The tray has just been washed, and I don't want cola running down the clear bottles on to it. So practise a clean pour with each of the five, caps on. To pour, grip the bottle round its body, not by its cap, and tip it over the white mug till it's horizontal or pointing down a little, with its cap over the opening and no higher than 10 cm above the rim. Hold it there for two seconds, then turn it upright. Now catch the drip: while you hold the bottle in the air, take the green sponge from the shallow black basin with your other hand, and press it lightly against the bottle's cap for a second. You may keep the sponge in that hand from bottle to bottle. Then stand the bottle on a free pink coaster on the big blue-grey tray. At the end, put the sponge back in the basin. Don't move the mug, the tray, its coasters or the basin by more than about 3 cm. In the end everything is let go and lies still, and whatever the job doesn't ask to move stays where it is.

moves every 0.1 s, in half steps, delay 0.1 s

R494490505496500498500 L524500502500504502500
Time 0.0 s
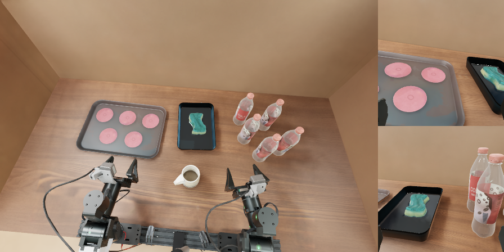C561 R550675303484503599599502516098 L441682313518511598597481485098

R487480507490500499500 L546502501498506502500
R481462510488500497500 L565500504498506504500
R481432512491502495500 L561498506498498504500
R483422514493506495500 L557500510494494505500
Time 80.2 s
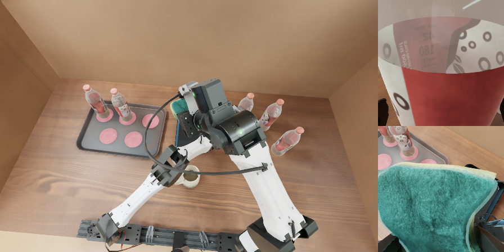C561 R500631331464573558585501552055 L572707382572513568569500428097

L498500500500500500460
L498500500500500500472
L498500500500500500487
L498500500500500500487
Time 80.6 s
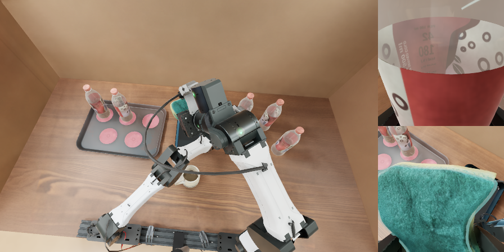C561 R500631331464573558585501552055 L572707382572513568569500428062

L498500500500500500488
L498478500
L498456498
L493408495
L489362493
L478336486
L481340490511500491490
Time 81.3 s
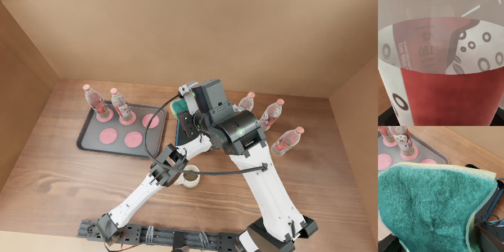C561 R500631331464573558585501552055 L570705381571522567569500428062

L487354495513500487490
L479350490513498487490
L460364478509498491490
L445360471511498489490
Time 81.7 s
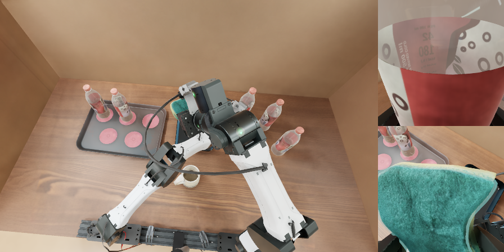C561 R500631331464573558585501552055 L568697378571523567569500427062

L458356482515498486490
L453362477515498484490
L441380470515498486490
L424402461511498489490
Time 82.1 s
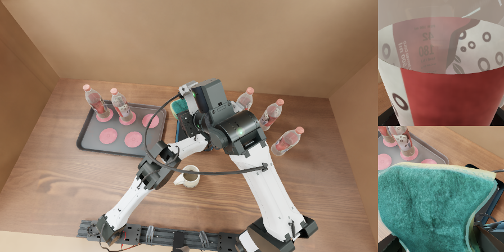C561 R500631331464573558585501552055 L562690373571521567569500427062

L416408462511498489490
L436408478513498489490
L437410478513498489490
L432414467513500489490
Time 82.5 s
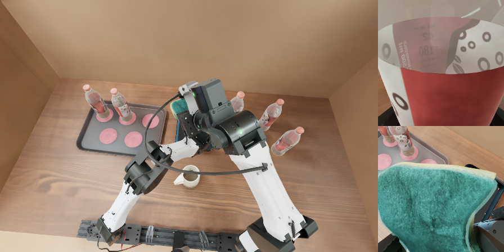C561 R500631331464573558585501552055 L552689368570521569570500429062

L438418468511500489490
L435416468513500489490
L428416463513500489490
L430422463511500491490
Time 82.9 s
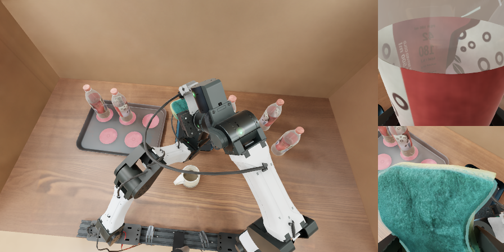C561 R500631331464573558585501552055 L541689361569521569571500429062

L428424463513500489490
L426426459513500489490
L423434457511502491490
L421436458511502491490
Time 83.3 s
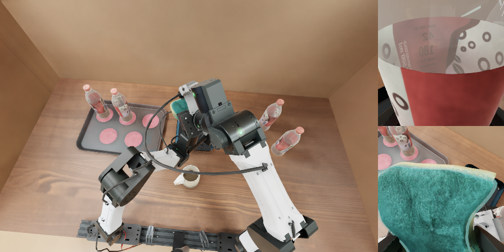C561 R500631331464573558585501552055 L530688355568521570572500430062

L421436456513502491490
L421440452513502491490
L444442465513502491490
L444446465511502491490
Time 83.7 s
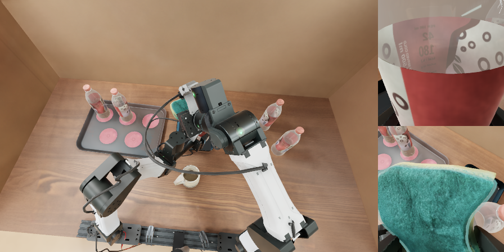C561 R500631331464573558585501552055 L518686348568520571572499431062

L438452460511502493490
L423456451511502493490
L440450464513502493490
L442454464511502493490
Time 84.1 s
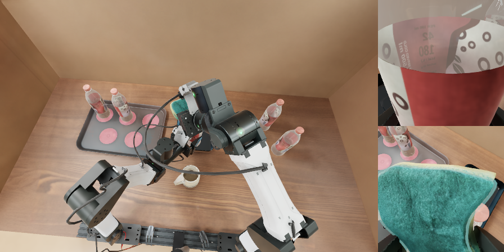C561 R500631331464573558585501552055 L508686342567519571573499431062

L437462456511502493490
L429466453511502493490
L442466462511502493490
L454466466511504493490
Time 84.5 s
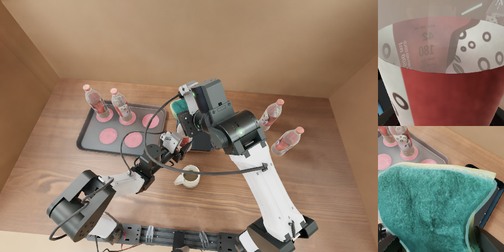C561 R500631331464573558585501552055 L498687336567519572574499432062

L461468470511504493490
L465468471512504495490
L469468475512504495490
L476468478512504495490
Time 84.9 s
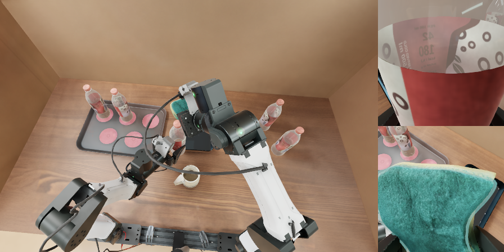C561 R500631331464573558585501552055 L492687333567518572573498432062

L478470480510502495490
L480470482512502495490
L480470484512502495490
L480474484510502495490
